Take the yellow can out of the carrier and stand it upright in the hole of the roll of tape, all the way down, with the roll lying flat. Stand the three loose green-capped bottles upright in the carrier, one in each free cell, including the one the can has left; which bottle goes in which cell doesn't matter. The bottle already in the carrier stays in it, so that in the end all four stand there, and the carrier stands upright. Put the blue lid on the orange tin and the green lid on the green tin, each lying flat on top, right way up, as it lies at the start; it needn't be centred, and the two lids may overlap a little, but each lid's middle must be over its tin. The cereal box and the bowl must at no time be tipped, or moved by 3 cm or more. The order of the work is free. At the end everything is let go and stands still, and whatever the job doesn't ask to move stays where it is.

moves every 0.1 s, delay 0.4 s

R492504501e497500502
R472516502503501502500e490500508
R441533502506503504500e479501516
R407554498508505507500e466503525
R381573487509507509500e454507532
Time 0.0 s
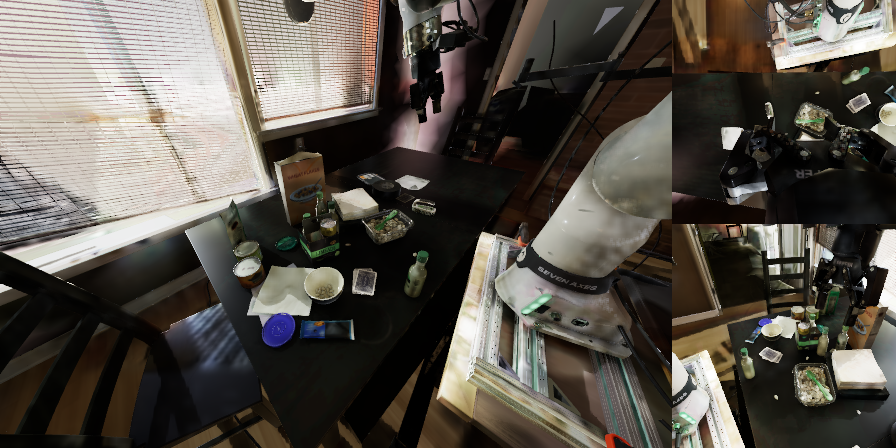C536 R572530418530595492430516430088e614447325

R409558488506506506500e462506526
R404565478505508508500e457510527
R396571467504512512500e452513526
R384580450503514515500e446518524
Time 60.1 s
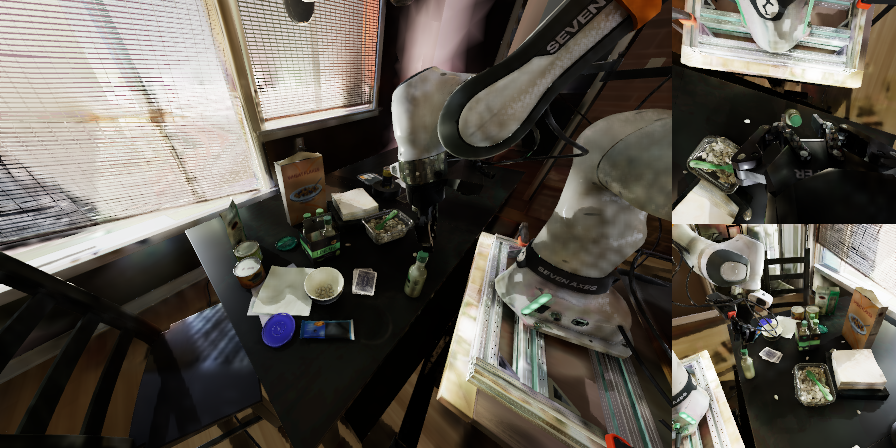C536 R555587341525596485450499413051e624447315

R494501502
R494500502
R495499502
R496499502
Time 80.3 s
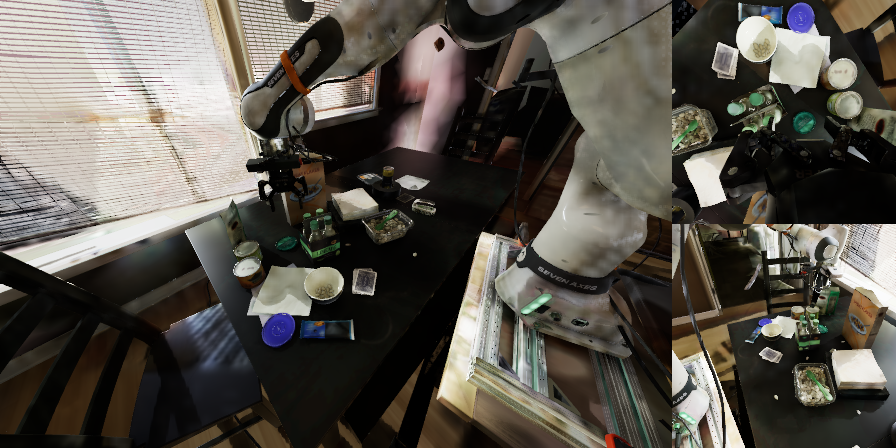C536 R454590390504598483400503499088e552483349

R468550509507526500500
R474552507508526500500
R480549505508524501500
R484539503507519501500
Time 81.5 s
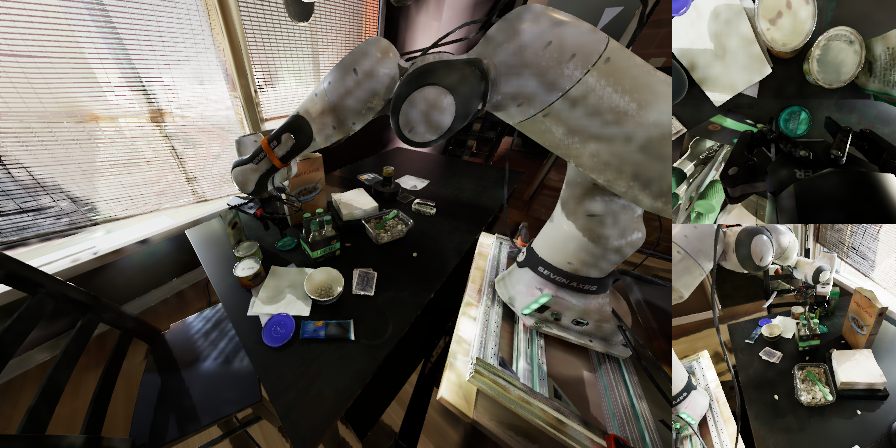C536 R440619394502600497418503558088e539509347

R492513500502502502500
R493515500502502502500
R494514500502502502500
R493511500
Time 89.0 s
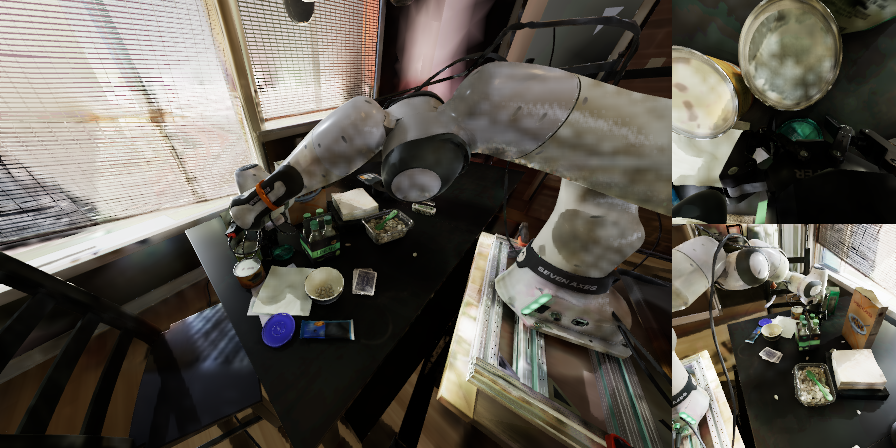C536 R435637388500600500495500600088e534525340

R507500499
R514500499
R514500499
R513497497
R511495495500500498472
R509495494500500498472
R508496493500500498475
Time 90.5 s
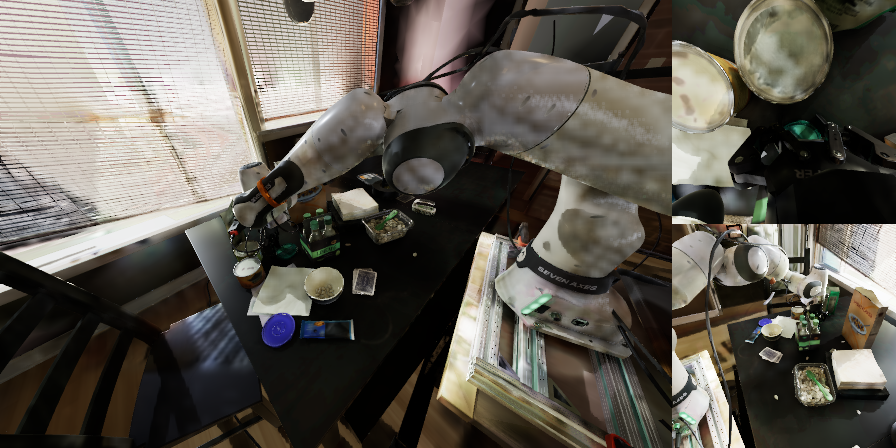C536 R436636389498600500495500600061e534521339

R509501496
R507486496
R506471497
R503466499501492499500
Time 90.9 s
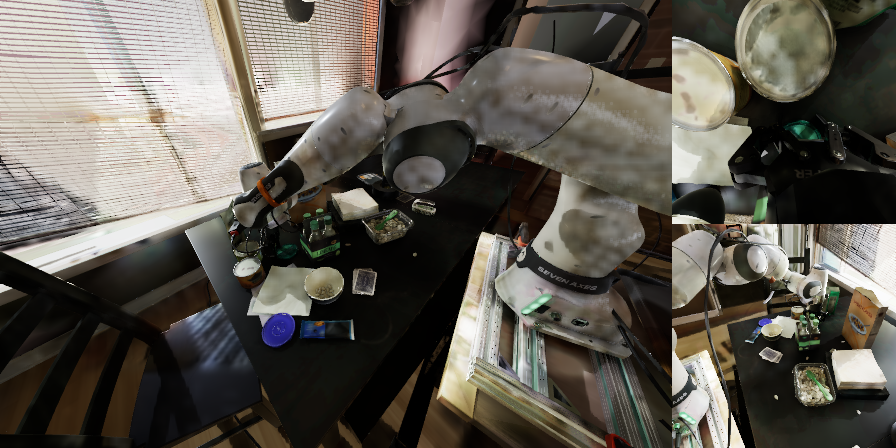C536 R437636389499600500495500600061e534520339

R501464501501484499500
R502467502502478499500
R504471502502475499500
R504474501502473499500
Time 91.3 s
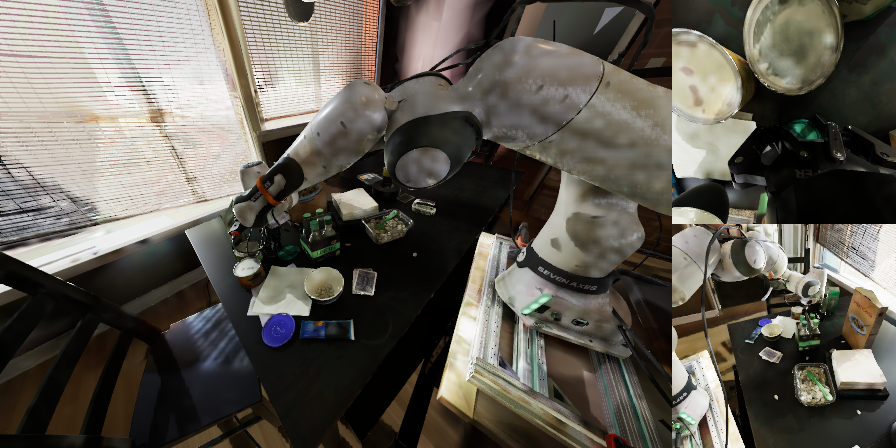C536 R438633387500600500493500600061e535516338

R502475500502473499500
R500475500503473500500
R498474501503473500500
R497474501503473501500
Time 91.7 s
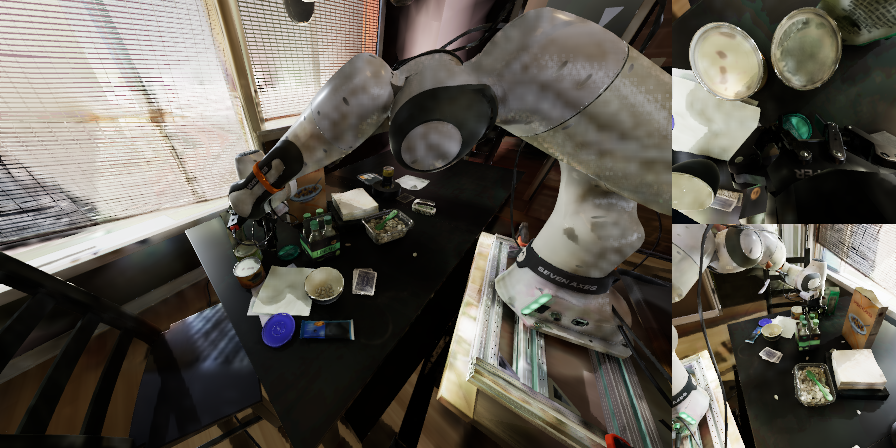C536 R439625387500600501466499594061e536509336

R495475502503473501500
R494475502503473501500
R493476502503473501500
R491476502502473501500
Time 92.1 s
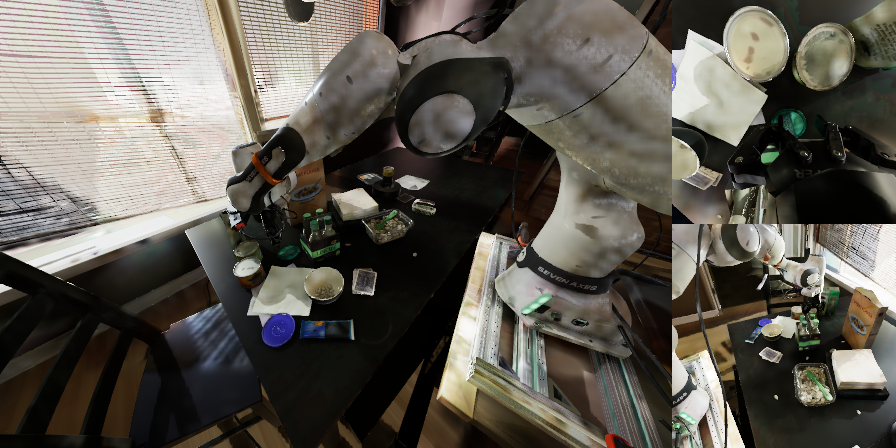C536 R439620386499600503444497583061e537504336

R490477502502473501500
R489478503502473502500
R488478503503473501500
R487479503503473501500
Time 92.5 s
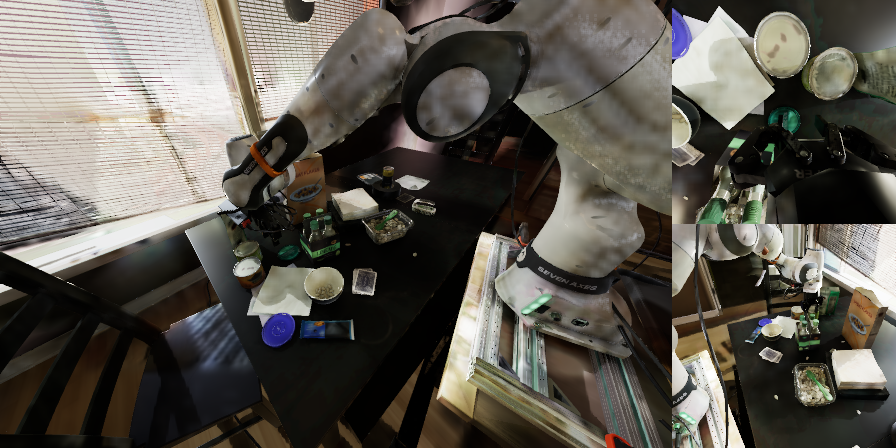C536 R437614384498600504421496561061e538500336

R486479503503473501500
R485480503503473502500
R484480504503474502500
R482481504503474502500
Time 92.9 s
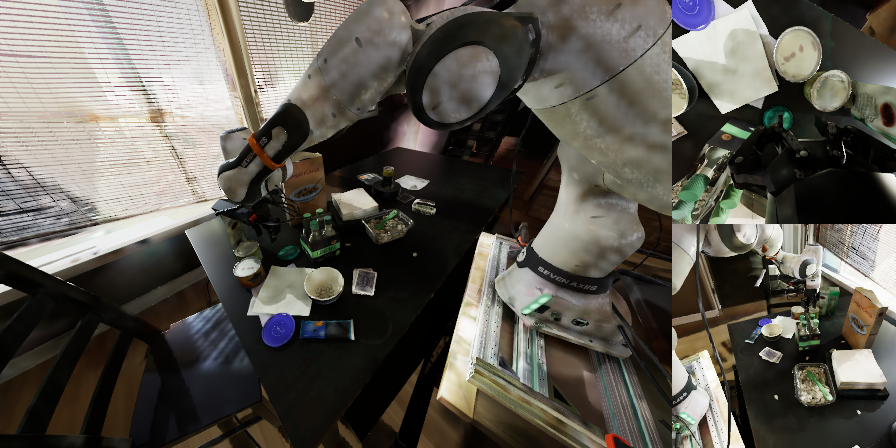C536 R435610382496600505408495539061e539498336

R481481505503474502500
R480482505503473502500
R479482505503473501500
R479483505504474501500
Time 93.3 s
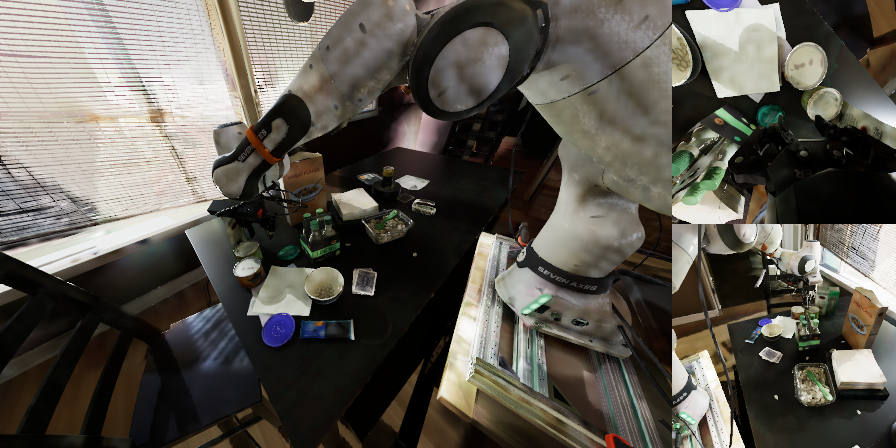C536 R432606379494600505401493508061e540496337

R479485505504474501500
R480490505503474500500
R480495506503474500500
R484498510503482499500
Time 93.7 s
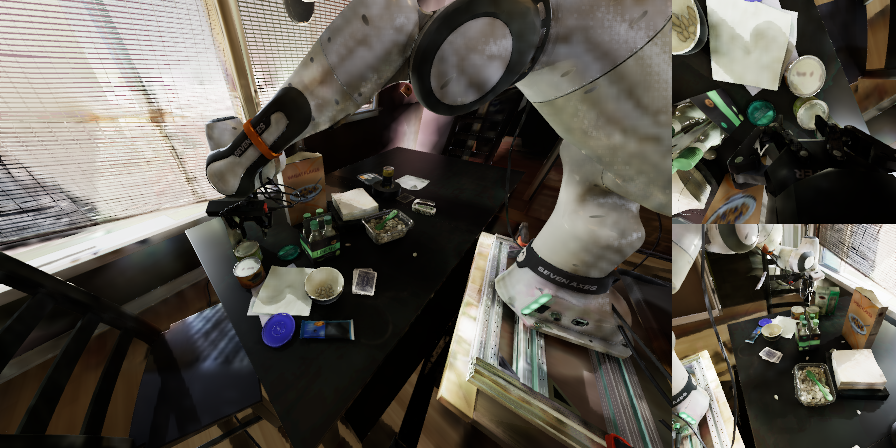C536 R428603377491599504402492483061e540496337

R488504513503488499500
R490507515502492499500
R492508515502493499500
R491508516502494500500
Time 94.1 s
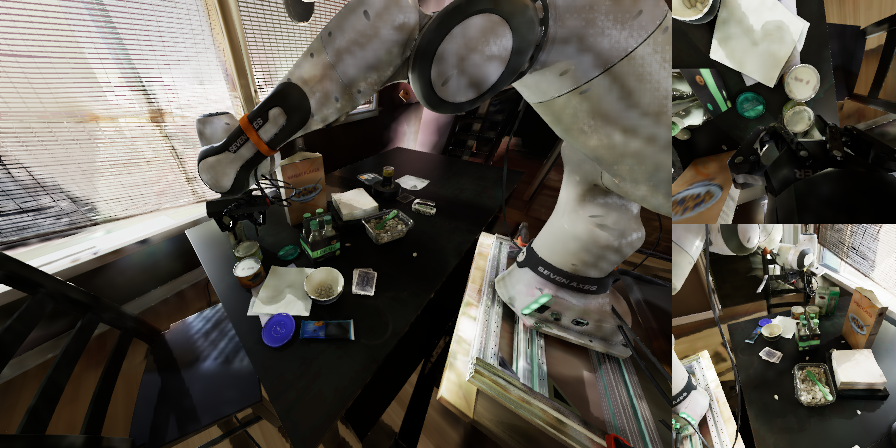C536 R424601373488599503411491456061e540498338

R491507516502495500500
R490507516502495500500
R490505516502496501500
R490502516502498501500
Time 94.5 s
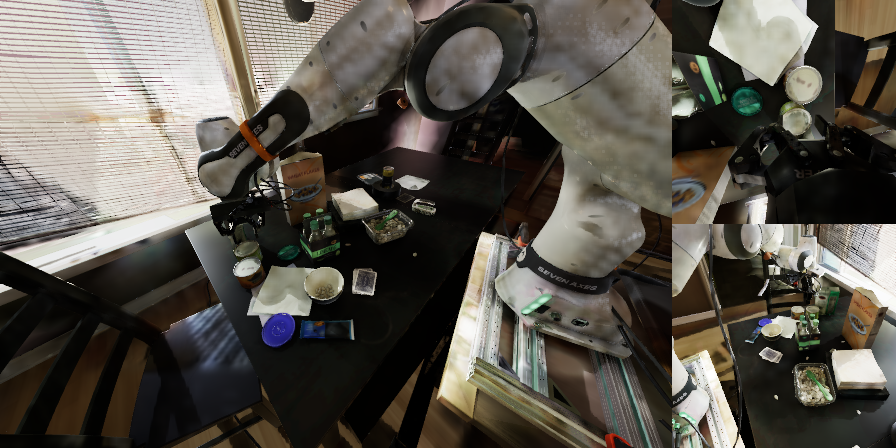C536 R424604373489599503414492450061e539500339

R490499516
R489497516
R489497516503500501500
R490498516
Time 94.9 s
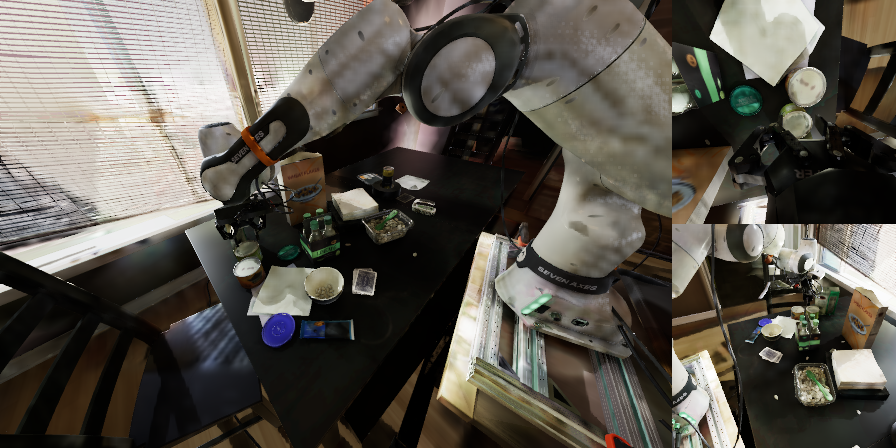C536 R424607373490599502417492445061e539501339

R490497514
R490494510
R490490505
R492488501
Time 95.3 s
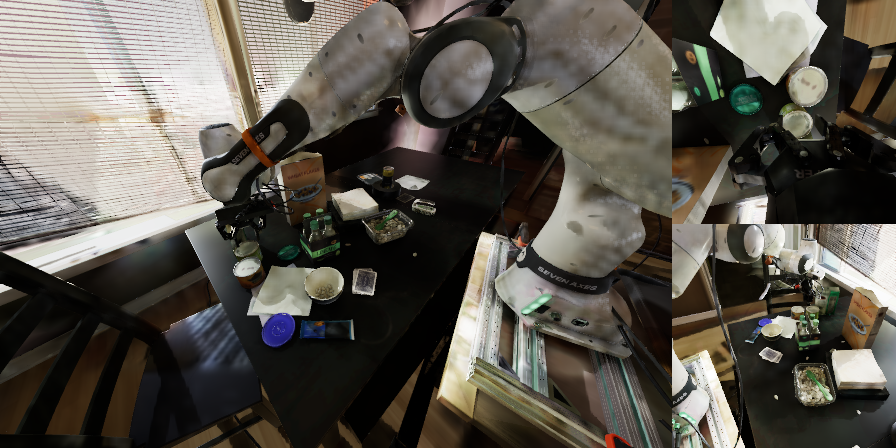C536 R424607375490599503417493444061e538502340

R495490499
R498494499
hold
R502501499
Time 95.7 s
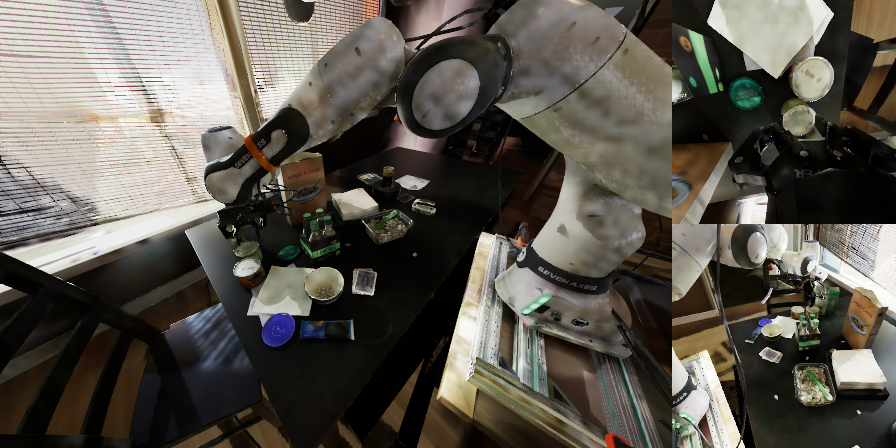C536 R421607377489599504417493444061e538505341

R502502499
R502501499
R502501499
hold
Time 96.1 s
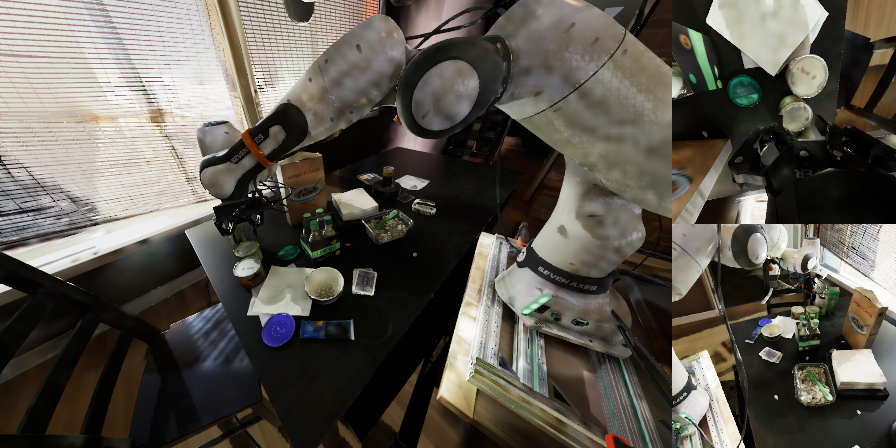C536 R421606377488599504417493445061e538505341

hold
hold
hold
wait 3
R500498501
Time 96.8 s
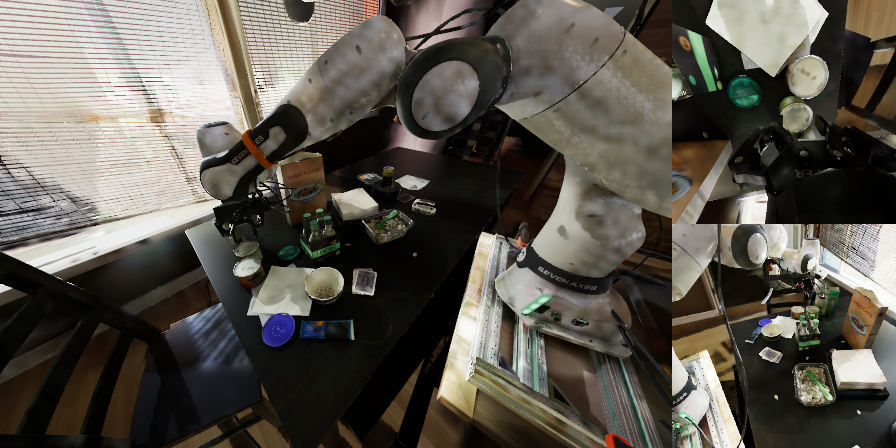C536 R421606377489599504417493445061e538505341

R500498501
R509502506500507501500
R517506511499515500500
R518506511498521500500
R516505508498525501500
R511502504497526502528
R509501501497527502528
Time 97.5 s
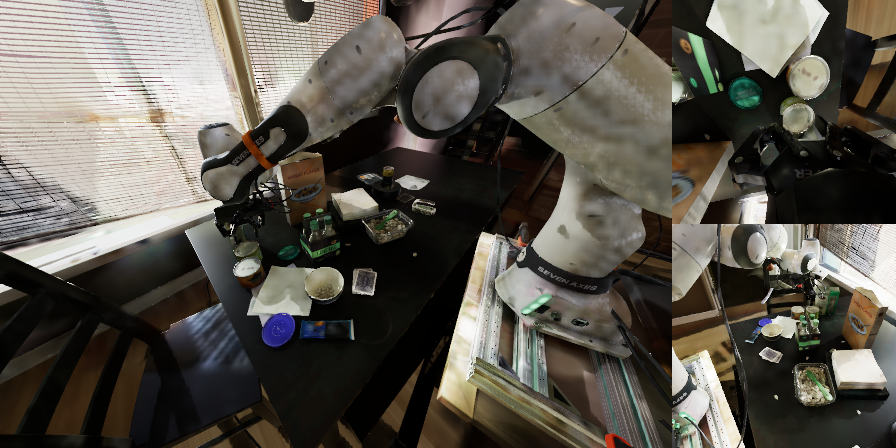C536 R424608379490599505412494452061e538504341

R508501500496528501525
R508502500496528501515
R508502500496528501505
R508503500496528501500
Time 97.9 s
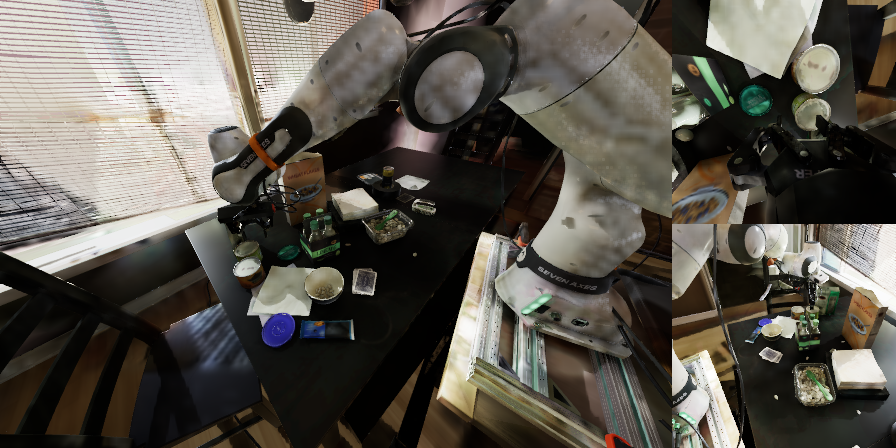C536 R428609382492599507403494477079e539502340

R508503500496528501500
R508503500496528501500
R508503500496528501500
R508503500496528501500
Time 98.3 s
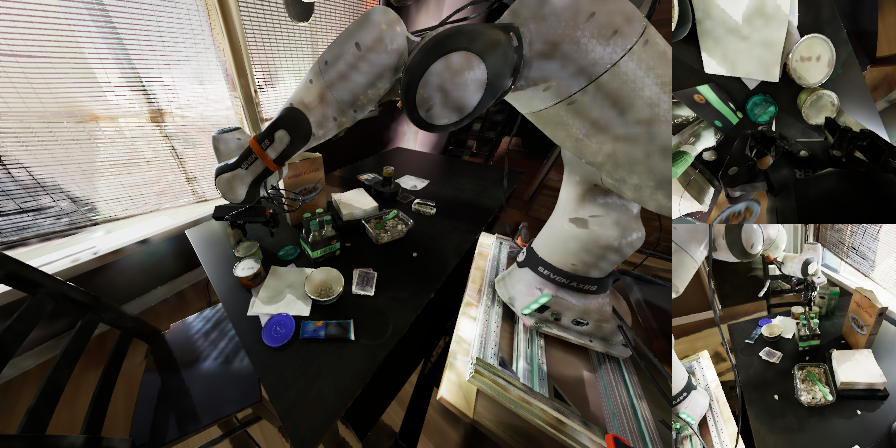C536 R431611384494600508400494506088e539501339

R508503499496528501500
R508504498496528501500
R508504498496527501500
R508505498495527500500
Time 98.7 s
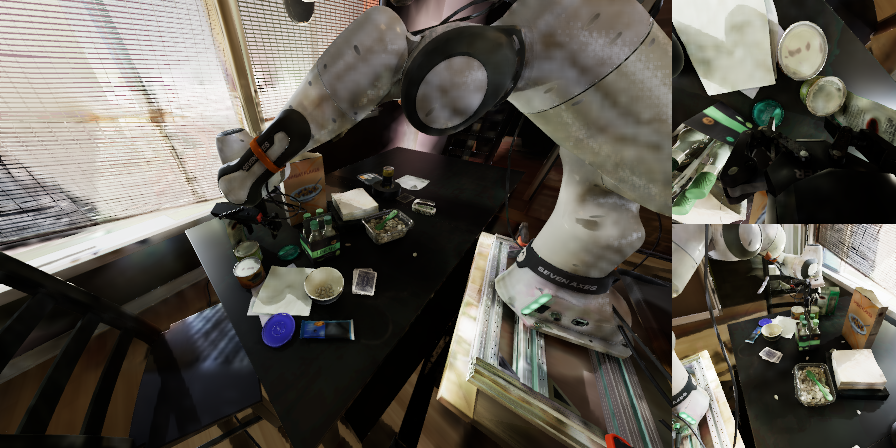C536 R433612386496600508406493534088e538501338

R508506498495528500500
R507506498495528500500
R507508497495528500500
R506509496495528500500
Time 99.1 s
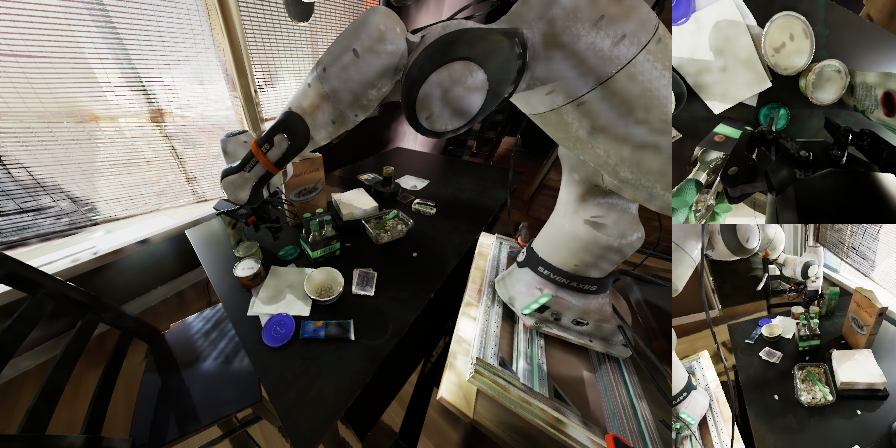C536 R436613387497600508418493557088e538501337

R506511496495528500500
R505512496495527500500
R503514496495527499500
R502515496495527499500
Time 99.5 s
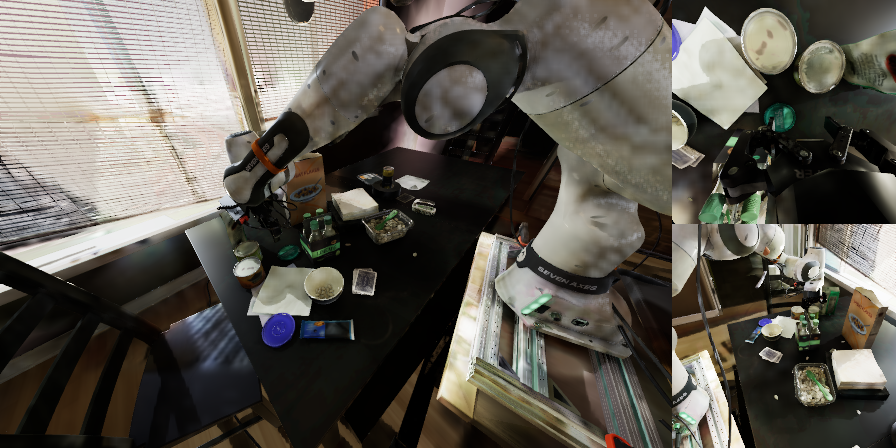C536 R438614388498600506441494580088e538501336

R500516496496528500500
R498516496496528500500
R496516495496521500500
R494516495496515500500
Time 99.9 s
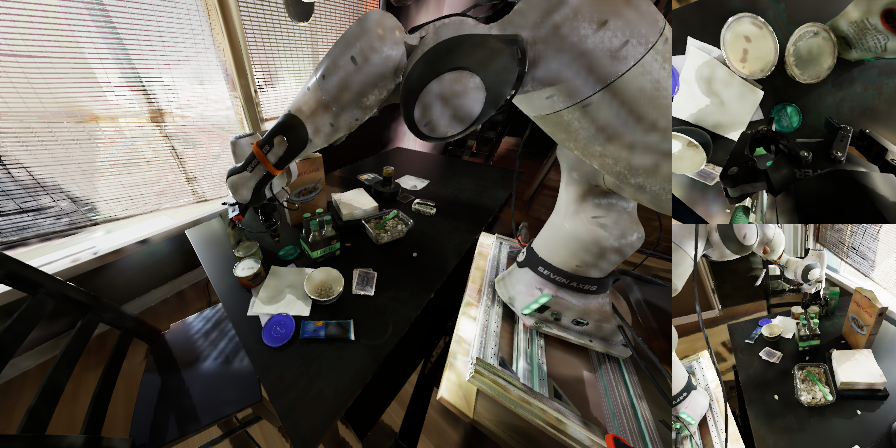C536 R441617389500600504466496594088e538502336

R493515495497510500500
R492515495497508500500
R491515495497507501500
R491513494497505501500
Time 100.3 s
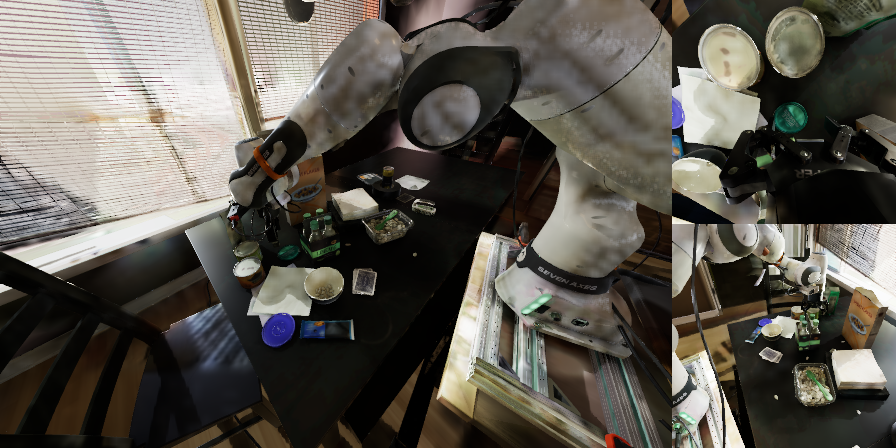C536 R442620389501600503487497599088e537503335

R491510495497503501500
R490507495497502501500
R490506496
R490505496
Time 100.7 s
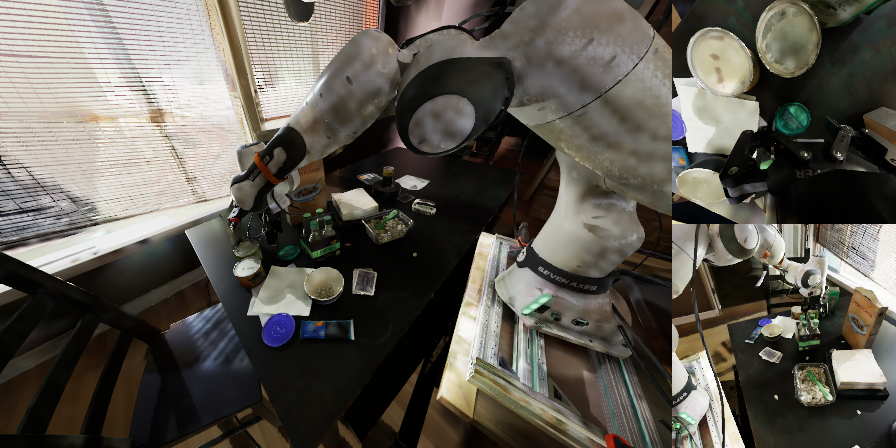C536 R443622389502600502493498600088e537505335

R491506495
R492505496
R493503498
R495501500
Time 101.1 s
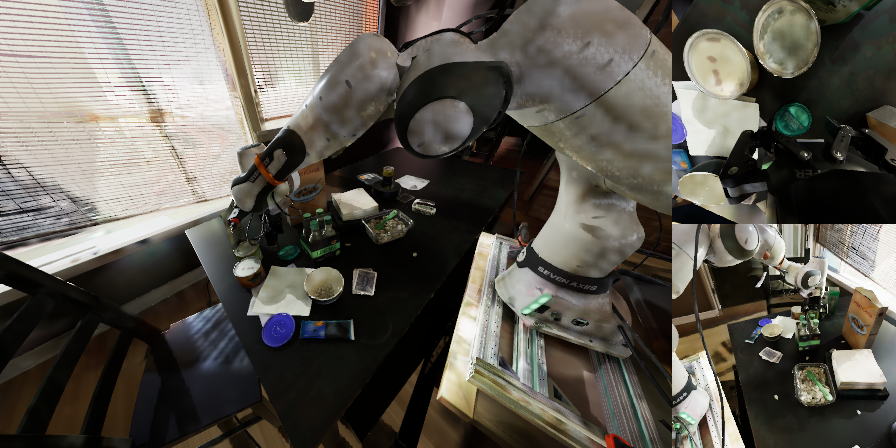C536 R442623388501600501495499600088e536506336

R497499501
R499498502
R501498501
R502499501
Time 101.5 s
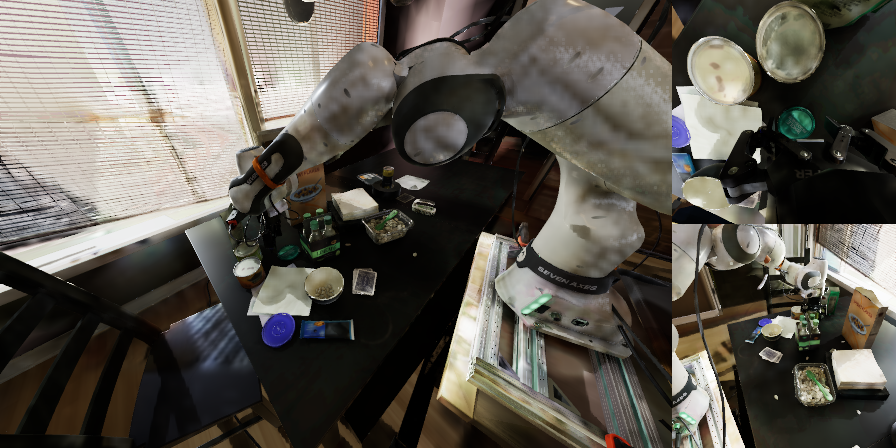C536 R440625387501600500495500600088e536508336

hold
hold
R501500498
R501500498
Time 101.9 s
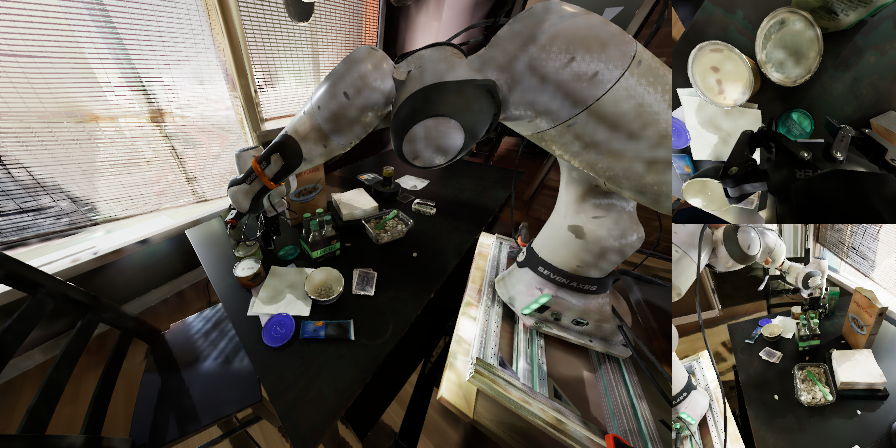C536 R440624388501600500496500600088e536509336

R501500498
R501500498
R501500498
hold
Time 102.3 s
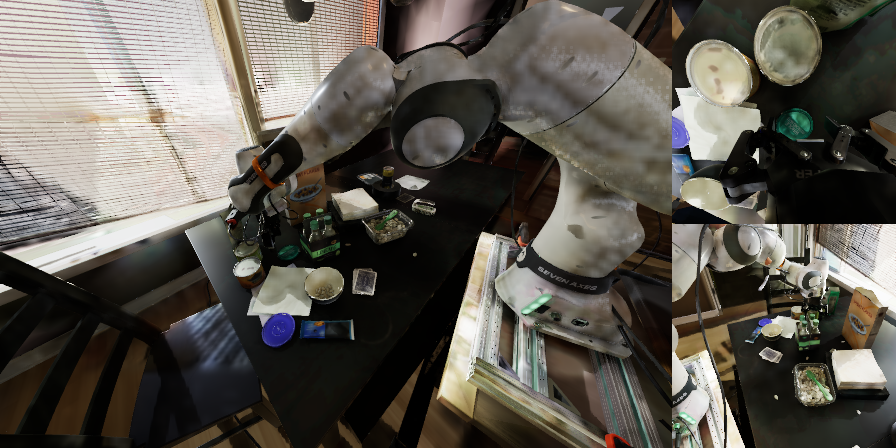C536 R440624388501600500495500600088e536509336

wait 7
R501506500
R501513500
R500520501
R499523502
R496524504
R494520505
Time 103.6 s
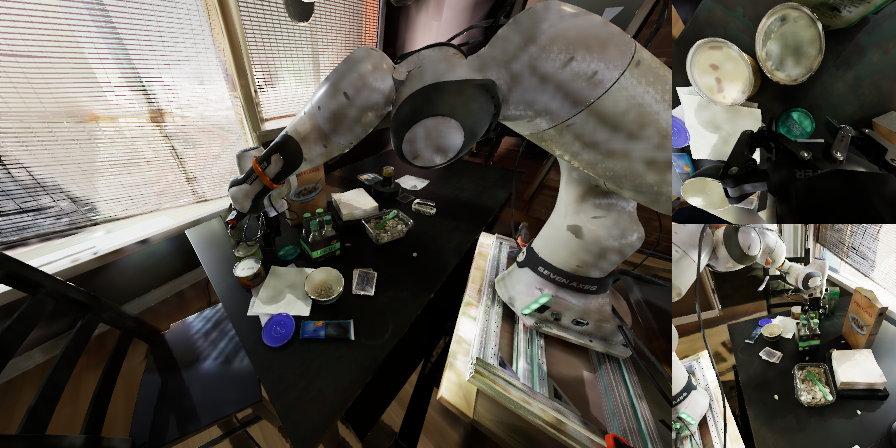C536 R441626387502600499495501600088e535510336

R492518505503500502500
R490516505503499502500
R490516505503499503500
R489516506503500503500
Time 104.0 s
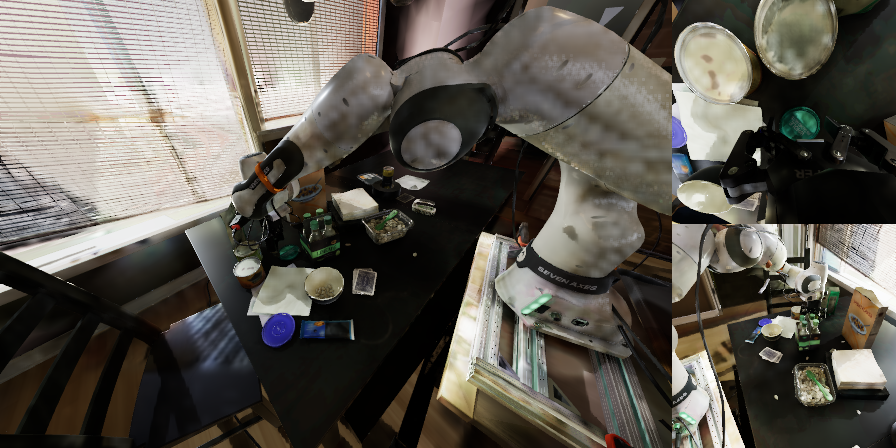C536 R443630386503600498495503600088e535511337

R489516506502500503500
R489517506502500502500
R489514507502500502500
R489511507503500502500
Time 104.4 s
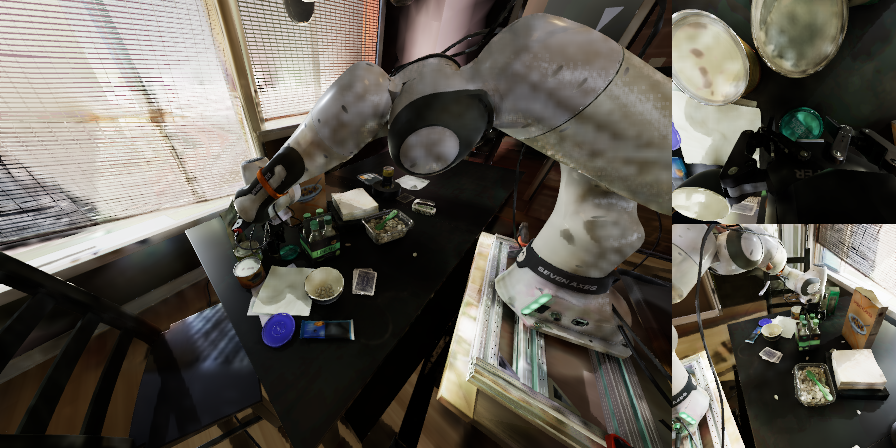C536 R443633386503600498495502600088e535513337

R489509506503500502500
R489507506502500503500
R489507506502500503500
R489507506502500502500
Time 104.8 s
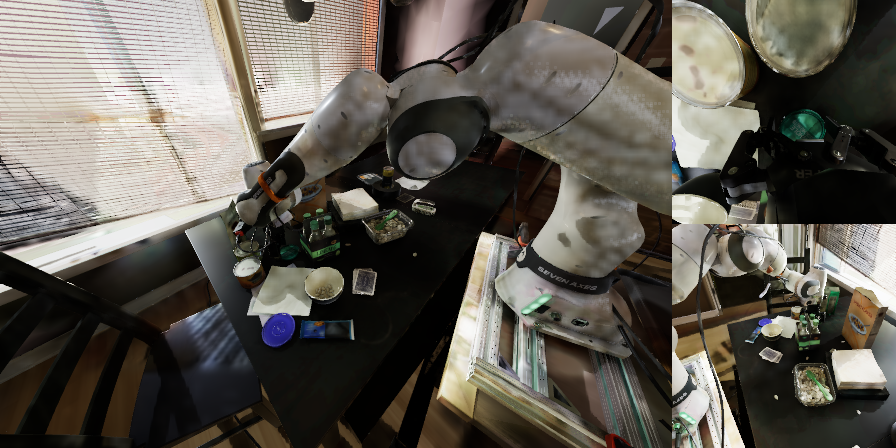C536 R443635386503600498495502600088e535514337

R491507505
R493506503
R496504502
R498501502
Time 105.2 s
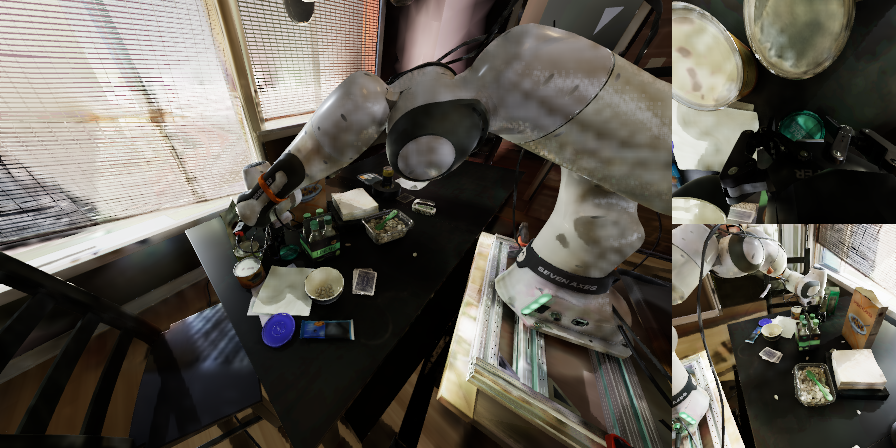C536 R442635387502600498495502600088e535515337

hold
R500497501
R501497500
R502498500
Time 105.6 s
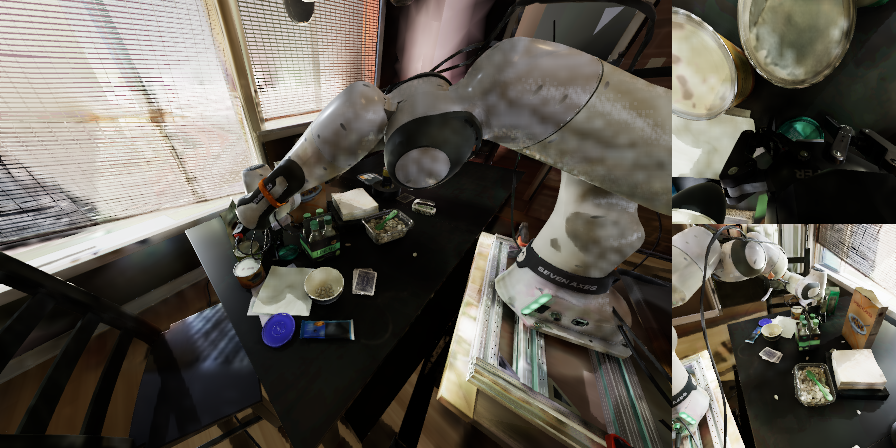C536 R440638388501600499494501600088e534518338

R503499499
R503499499
R503499499
R503499499
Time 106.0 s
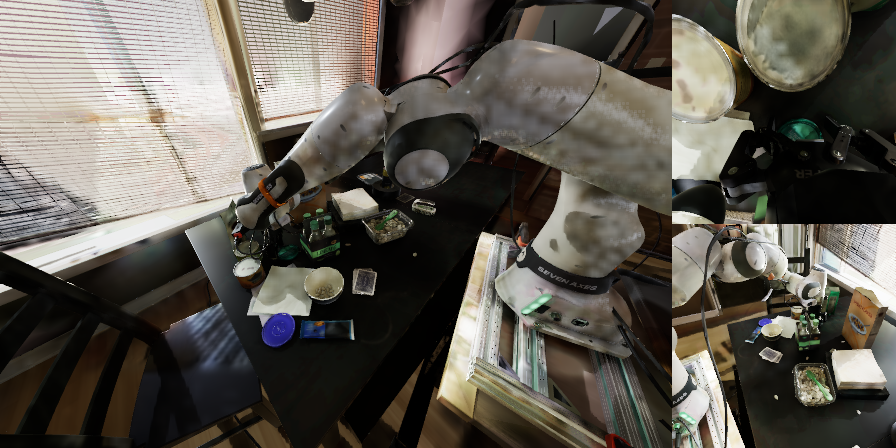C536 R440637388500600499495501600088e534518338

R503499499
R503499498
R503499498
R503499498
R503499498
R503499499
R502499499
R505498499
R507498500
R509498500
R510498500
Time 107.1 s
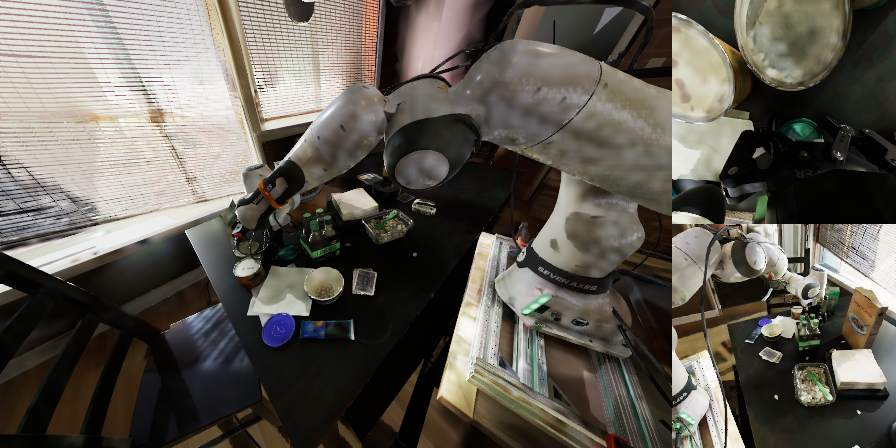C536 R440637388501600500495500600088e534518338

R508498500
R505497500
R501498500501498503500
R498498501501498503500
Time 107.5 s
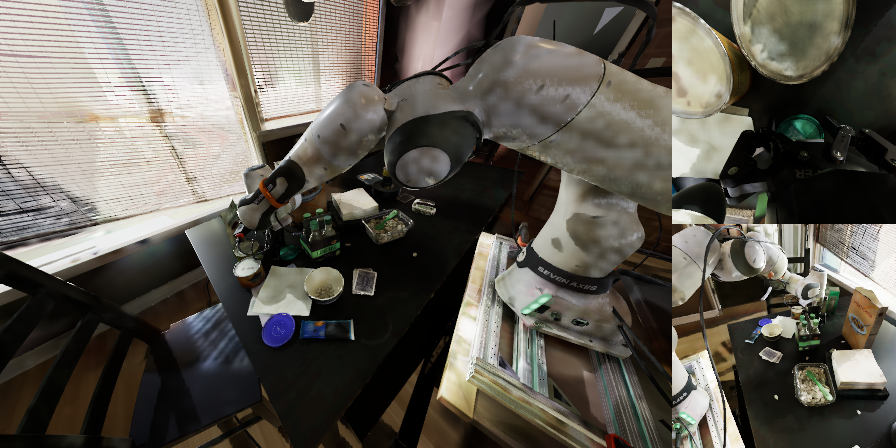C536 R443638388502600499496501600088e534517338

R498499501501498503500
R497499501501498503500
R497499502501498503500
R497499501
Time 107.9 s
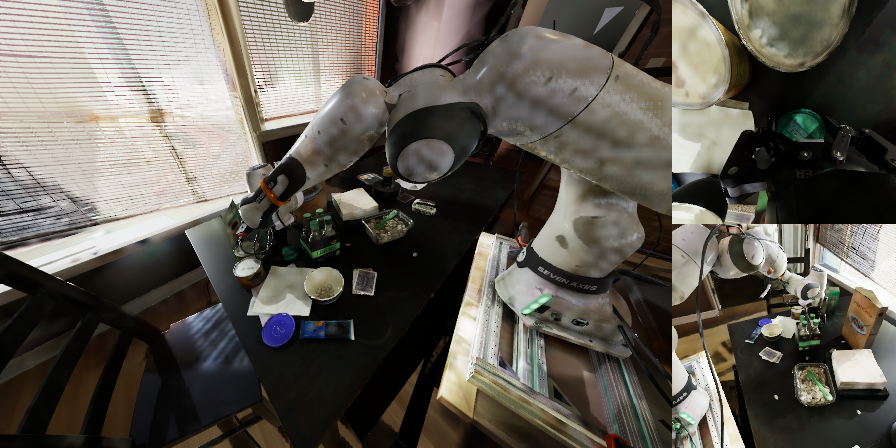C536 R445637388503600499497501600088e535515337

hold
hold
hold
hold
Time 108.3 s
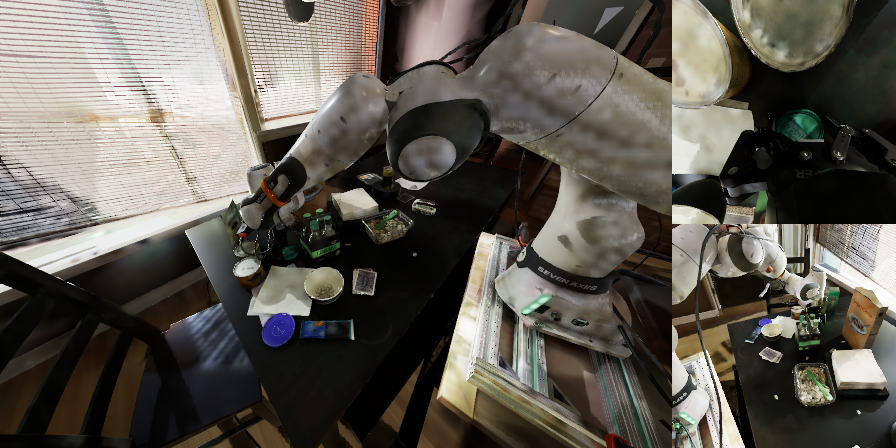C536 R444637388501600500496500600088e535514337

hold
hold
R500502499
R500503499
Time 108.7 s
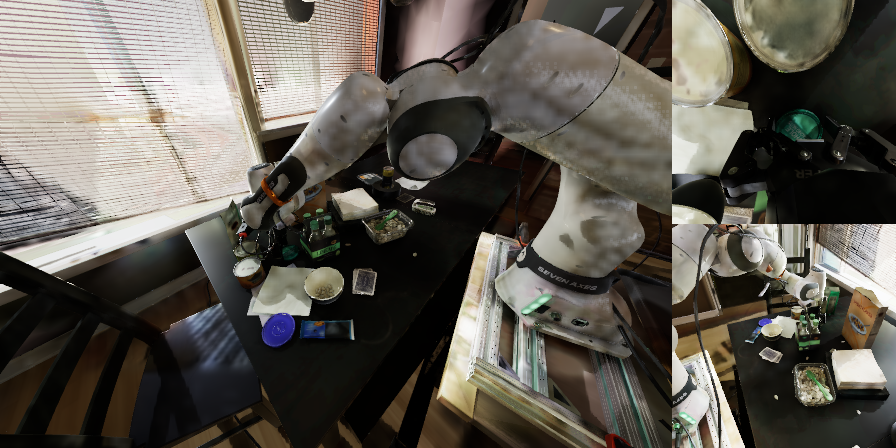C536 R444637388501600500495500600088e535514337

R500502499
R499502500
hold
hold
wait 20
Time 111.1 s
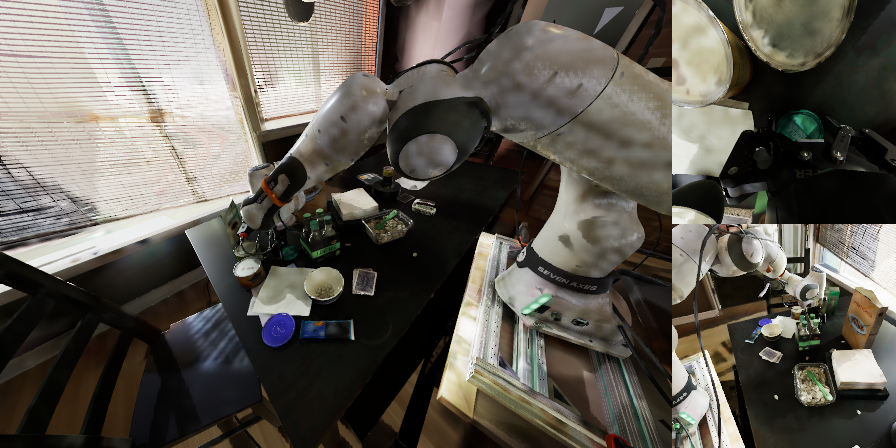C536 R444637388500600500495500600088e535514337

hold
R501500500500500499472
R501500500500500499472
R501500499500500499475
R502500499500500499479
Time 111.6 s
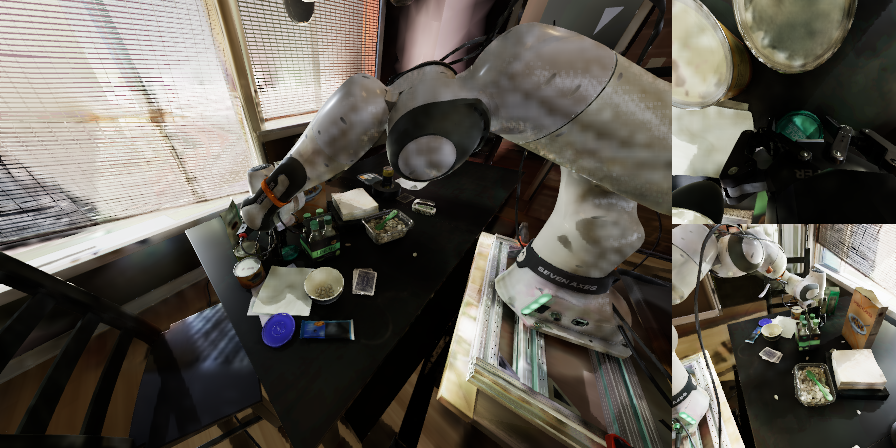C536 R444637388500600500495500600088e535514337

R502500499500500499479
R502500499500500499479
hold
hold
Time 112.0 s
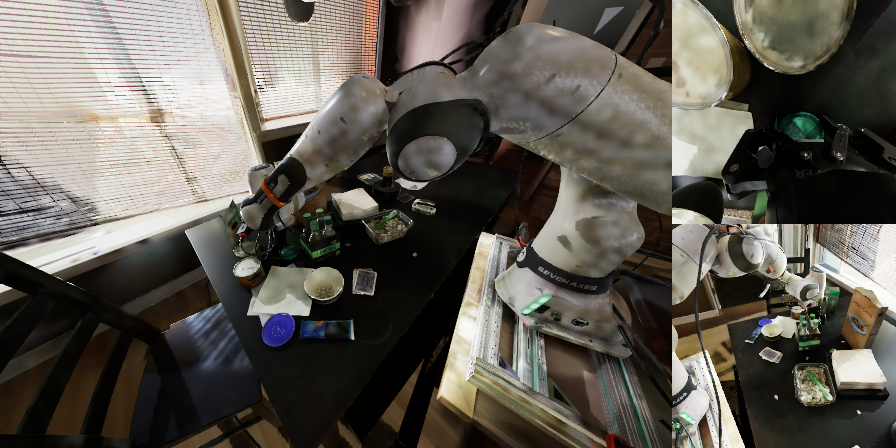C536 R443637388500600500495500600082e535514337

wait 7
R500485500
R499470500
R497465499501492500490
R495464498501484501490
R495468496501477501490
R497473495501474501490
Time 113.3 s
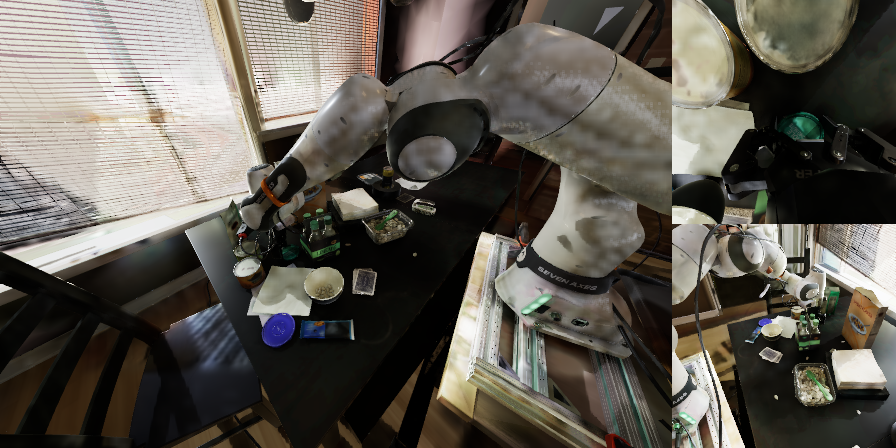C536 R443635388501600500494500600082e535513337

R497476493501472500490
R498477492501471500490
R497477492500471500490
R496477492500471501490
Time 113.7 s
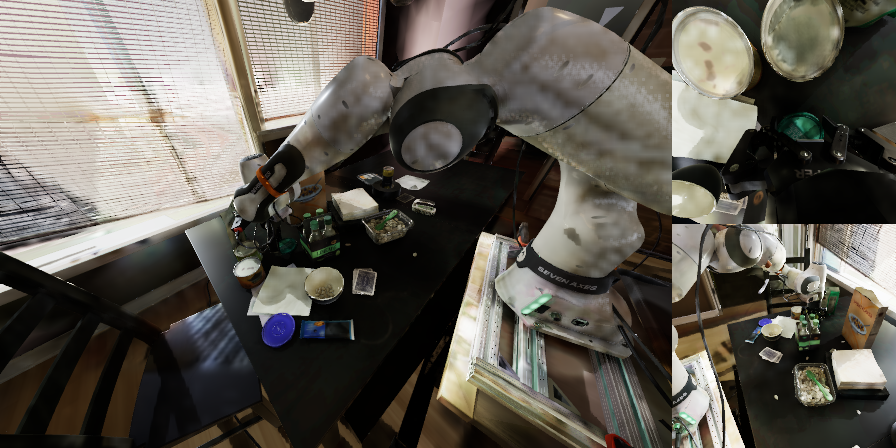C536 R440627388500600503474497596082e535510336

R496477492500471501490
R495477492500471501490
R495477493500471501490
R495477493499470501490
